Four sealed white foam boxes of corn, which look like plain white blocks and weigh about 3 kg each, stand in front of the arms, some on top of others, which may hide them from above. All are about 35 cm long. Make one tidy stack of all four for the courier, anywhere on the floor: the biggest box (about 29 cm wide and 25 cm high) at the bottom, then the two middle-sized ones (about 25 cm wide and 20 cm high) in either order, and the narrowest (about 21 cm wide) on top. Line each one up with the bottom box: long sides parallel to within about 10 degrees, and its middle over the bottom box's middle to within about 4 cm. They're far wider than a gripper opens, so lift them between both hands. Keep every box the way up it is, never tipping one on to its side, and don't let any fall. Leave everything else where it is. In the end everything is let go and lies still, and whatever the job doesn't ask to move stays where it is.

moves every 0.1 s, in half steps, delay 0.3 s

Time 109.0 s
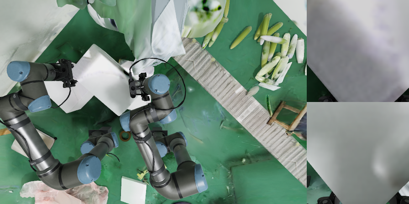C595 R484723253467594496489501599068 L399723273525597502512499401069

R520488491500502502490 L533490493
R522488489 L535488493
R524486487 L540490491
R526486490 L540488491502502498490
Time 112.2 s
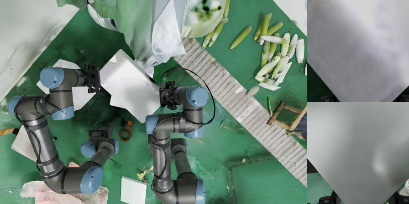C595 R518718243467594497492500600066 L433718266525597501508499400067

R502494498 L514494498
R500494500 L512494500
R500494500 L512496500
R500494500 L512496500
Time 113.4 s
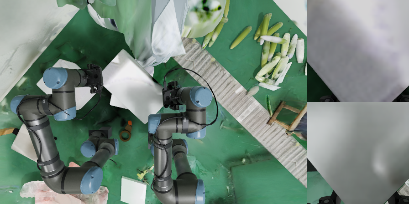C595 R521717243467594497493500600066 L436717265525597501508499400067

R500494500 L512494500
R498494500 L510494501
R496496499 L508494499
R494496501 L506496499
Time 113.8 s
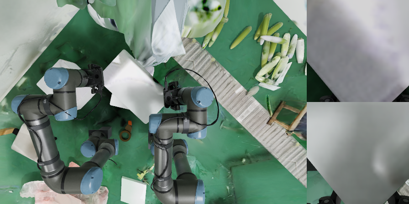C595 R522717243467594497492500600066 L437717265525597502508500400067

R494496501 L506496499
R494496501 L506496499
R494496501 L506496499
R494496501 L506496499
R494496501 L506496499
R494496501 L506494499
R494496501 L506494499
R494496501 L506496499
R494496501 L506496499
R494496501 L506496499
R498494500 L508494499
R500494500 L512494498
R506494499 L518494499
R508494499500502502490 L520494499
R512492498 L525492497
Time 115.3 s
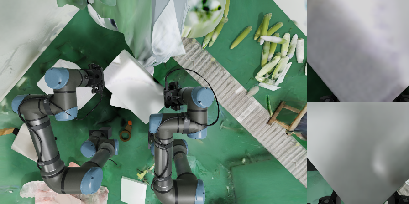C595 R522717243467594497492500600066 L438717265525597502508500400067

R516492498 L529492498
R521492497 L535492497
R525492497 L537492497
R525492495 L539490497
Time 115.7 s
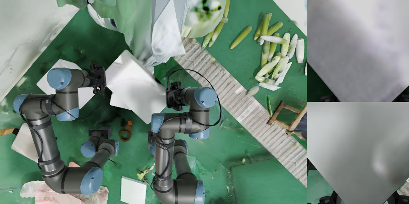C595 R525716242467594497493501600065 L440716265525597502508500400067

R527492498 L539490497500502498490
R527492498 L539492497
R527492498 L539492497
R527492498 L539494497
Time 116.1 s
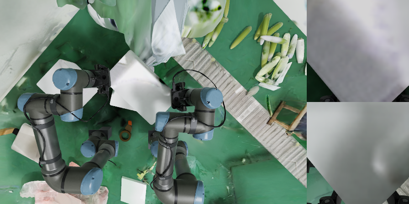C595 R531716241467594497494501600065 L446716265525597502507500400066

R527492498 L539492497
R527494498 L539494497
R527494498 L538494499
R526494500 L538494499
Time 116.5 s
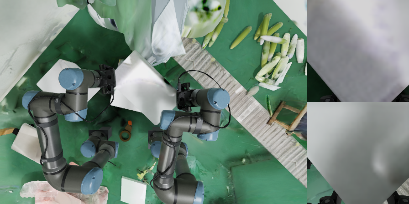C595 R537715241467594497493501600065 L452715264525597501507499400066

R526494500 L538494499
R526494500502502502490 L538494499
R527494498 L538496499502502498490
R526494500 L536496499
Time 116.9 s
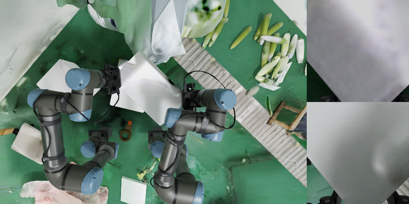C595 R542715240467594497493501600065 L458715264525597501507499400066

R524496499 L536496499
R514498500 L526494500
R514498500 L526494500
R514496500 L526494500
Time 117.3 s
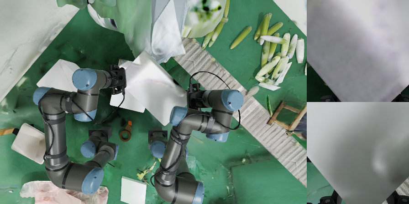C595 R548715240466594497494501600064 L463715264525597501507500400066

R516496500 L529496498
R514496500 L524496499
R512498500 L524498499
R514498500 L524496499
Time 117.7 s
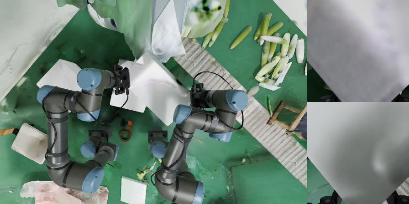C595 R552715240466594497495501600064 L467715264525597501506500400066

R508498501 L520496499
R508496501 L520496501
R508498501 L518496501
R508496499 L520496501
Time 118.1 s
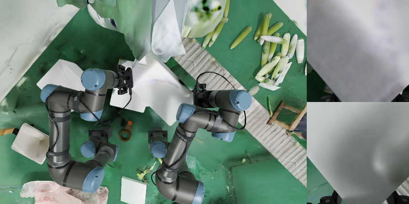C595 R554715240466594497495501600064 L470715264525597501506500400066

R506498501 L518496501
R506496501 L518496501
R504496501 L514496500
R502496500 L514496500500502498490
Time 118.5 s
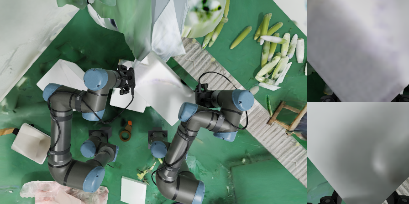C595 R557716240466594497495501600064 L472715264525597501506500400066

R502498500 L514496500
R502498500 L514496500
R502496500 L514496498
R502496502 L512496498
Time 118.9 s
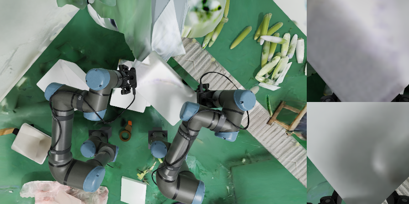C595 R558716240466594497495501600064 L473716264525597501506499400066

R502496502 L512496498
R502496502 L512496500
R500496500 L512496500
R500496500 L512496500
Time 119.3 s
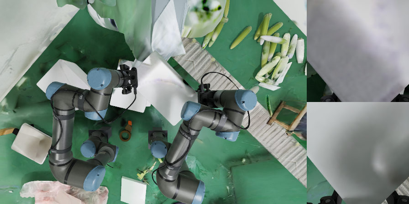C595 R559716240466594497494501600064 L474716264525597501506499400065

R500496500 L512496500
R500496500 L512496500
R500496502 L512496500
R500496502 L512496500
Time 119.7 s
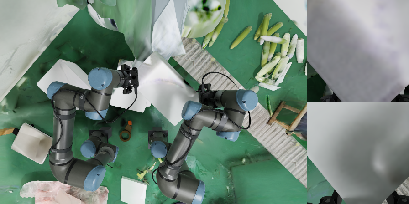C595 R560716240466594497495501600064 L475716264525597501506499400065

R500496502 L512496500
R500496500 L512496500
L510496499
R496496499 L508496499
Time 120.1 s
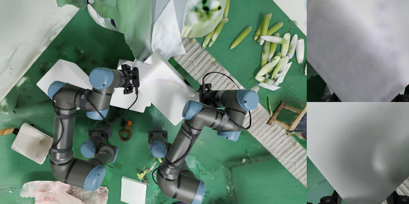C595 R561716240466594497495501600064 L476716264525597501506499400065

R496496501 L506496499
R496496501 L506496499
R496496501 L506496499
R496496501 L506494499
R496496501 L506494499
R496496501 L506494499
R496496501 L506494499
R496496501 L506494499
R496496501 L506494499
R496496501 L506494499
R496496501 L506494499
R498496500 L510494499
R500496500 L512496500
R506498501 L516496498
R508498501 L520498499
R514500502 L524500499
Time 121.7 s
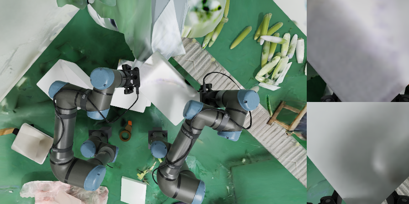C595 R562716239466594497495501600064 L477716264525597501506499400065

R516500500 L528500500
R520502501502502500490 L532502501
R522502501 L534502501
R524504501 L536504501502502498490
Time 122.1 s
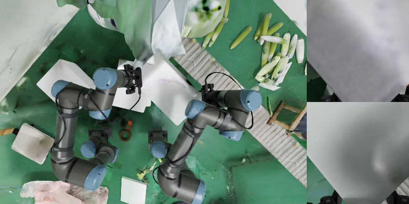C595 R565717240466594497494501600064 L480717264525597501506499400065

R524506501 L536504501
R524506501 L536504499
R524506501 L536504501
R524506501 L536504499
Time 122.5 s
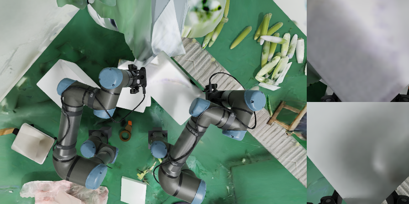C595 R570719239467594498496501600063 L485719264525597501505499400065

R522508501 L536506501
R522508501 L536506501
R522508501 L536506501500502498490
R522508501 L536506501
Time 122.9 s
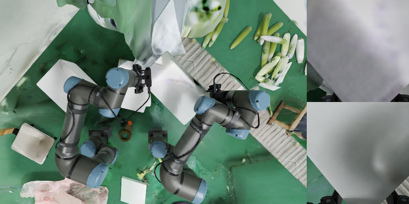C595 R575720239467594498496501600063 L490721264525597501505499400065

R522508501502502502490 L536508501
R522510501 L534510501
R522510503 L534510501
R520510503 L534510501502502498490
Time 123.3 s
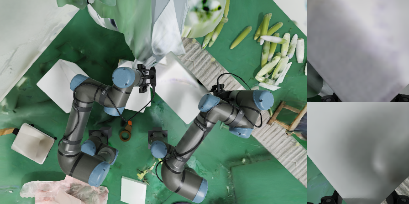C595 R580723239466594498496501600063 L495723265525597500505499400065

R520510503 L534510501
R520512501 L534510501
R520512503 L535510499
R520514501 L535510499
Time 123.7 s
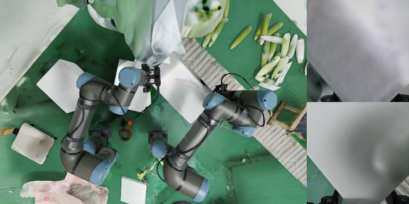C595 R585725239466594498497501600062 L500726265525597500504499400065

R520514501 L533510499501502496490
R520514501502502500490 L532512501
R520514501 L534512501
R520516501 L533514499500502498490
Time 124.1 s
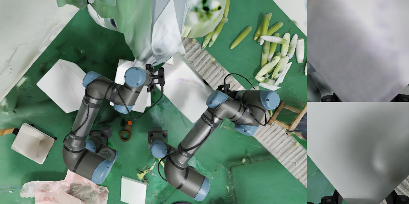C595 R589728239466594498497500600062 L505729266525597500504500400064

R518516501 L533514499
R518516503 L533512499
R518516503 L532512501
R510510501 L524506499
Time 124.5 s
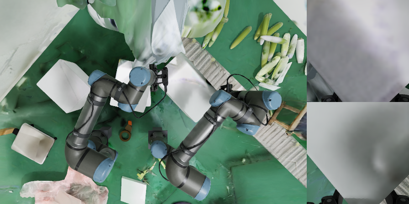C595 R594732239467594499498500600061 L509732266525597500503499400064

R508508501 L522504499
R508508501 L522506499502502498490
R510510501 L524506499
R508510501 L522506499
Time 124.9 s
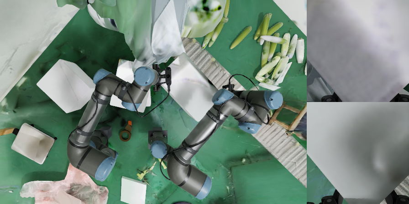C595 R597734239467594499498500600061 L512734266525597500503499400064

R508510501 L523506497
R508510501500502502490 L523506497
R504506501 L519504497
R502504500 L516502498
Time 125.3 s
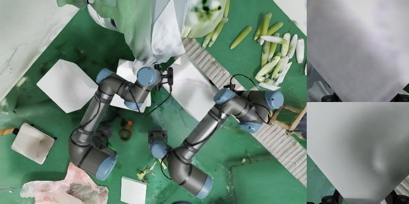C595 R600737239467594499498500600061 L515737266525597500503500400064

R502504500 L516502498
R504504503 L518504499
R504504503 L519502497
R502504502 L516502498
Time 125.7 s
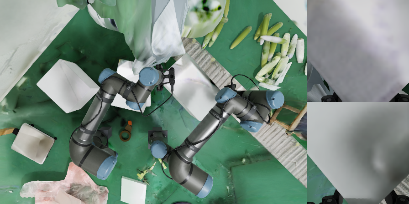C595 R601738239466594499499501600061 L517738266525597500502500400064

R500502502 L514500498
R500502502 L514498498
R500502502 L515500496
R500502502 L515500496
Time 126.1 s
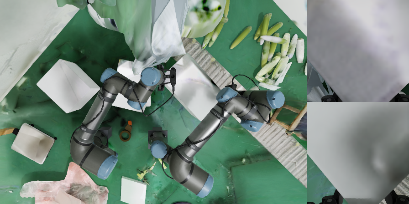C595 R603740239466594499499501600061 L518740267525597500502500400064

R500500502 L514498498
R498500502 L514498498
R498500502 L512498498
R498500502 L512498498
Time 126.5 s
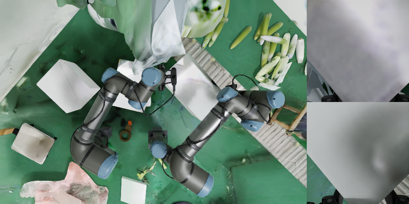C595 R603740239466594499499501600061 L519740267525597500503500400064

L512498498
R498500502 L512498498
R498500502 L512498498
R498502502 L512498498
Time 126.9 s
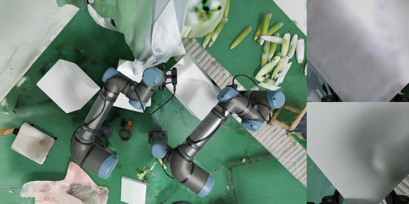C595 R604741239466594499499501600061 L520741267525597500502500400064

R498500502 L512498498
R498500502 L512498498
R498500502 L513498496
R498500502 L512498498
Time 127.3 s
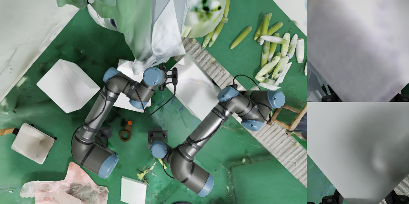C595 R605742239466594499499501600061 L520742267525597500502500400064

R496498501 L510496497
R496498501 L510496497
R494498501 L508494497
R494498501 L508494497
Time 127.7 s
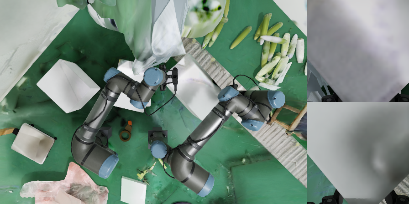C595 R605742239466594499499501600061 L521742267525597500502500400064

R494496501 L508494497
R494496501 L508494497
R494496501 L508494497
R494496501 L508494497
R494496501 L508494497
R494496501 L508494497
R494496501 L508494497
R494496501 L508494497
R494496501 L508494497
R496498501 L510496497500502498490
R498500502 L512498498
R502504500 L517502496
R506506501 L519506497
R510510501 L523508497
R510512501 L525512497
R514516502 L529514498
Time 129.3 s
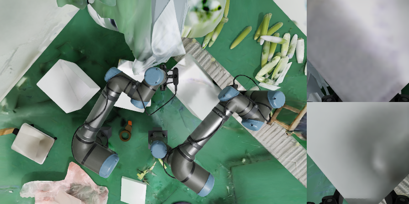C595 R606743239466594499499501600061 L522743267525597500502499400064

R516518502 L529518496
R516522500 L531518496
R516520500 L531518496
R516522500 L531518496
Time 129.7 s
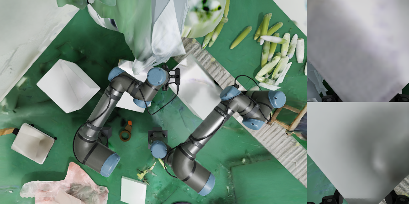C595 R610747239466594499499501600060 L525747267525597500502499400063

R516520500 L529518498
R516520500 L529518496
R516522500 L529520496
R516522500 L529520496
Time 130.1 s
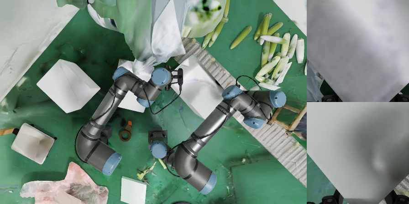C595 R613750238466594499499501600060 L529750267525597500502499400063

R516522500 L529520496
R516522500 L529520496
R516524500 L527520496
R514524500 L527520496
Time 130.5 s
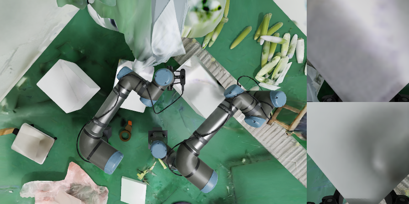C595 R617755238466594499499501600060 L533755266525597500502499400063

R514522500 L527520494
R516522500 L527520494
R516522500 L527522494
R516524500 L527522494
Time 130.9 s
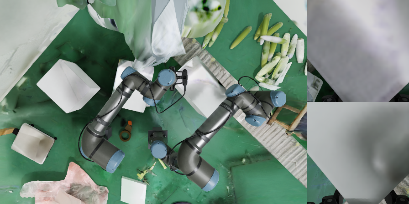C595 R621760238466594499499501600060 L536760266525597500502499400063

R514522498 L527522494
R514524498 L525520493
R514524500 L525520493
R514524500 L525522493
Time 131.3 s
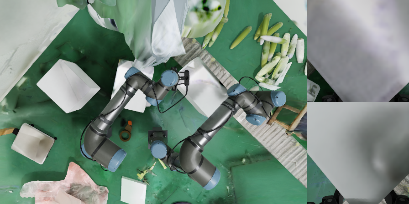C595 R625765238466594499499501600060 L540764265525597500502499400063

R514524500 L525522491
R514524500 L525522491
R514524500 L525522491
R514524500 L525522491
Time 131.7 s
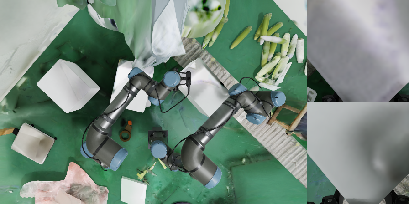C595 R628769237466594499499501600060 L543769265525597500502499400063

R514524500502498500490 L524520489
R506514501 L517512492500500498490
R506512501 L517510492
R506514501 L519510495
